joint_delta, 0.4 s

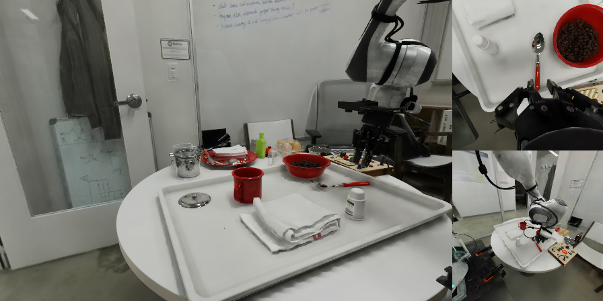R joints -8 25 -15 -125 37 144 62, 517 -190 88, 10 23 -97, 91 -42 -1, 36. Camera 127 481 319, 85 -45 -26, -47 -88 -3

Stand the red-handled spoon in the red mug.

R494503505504506497486501
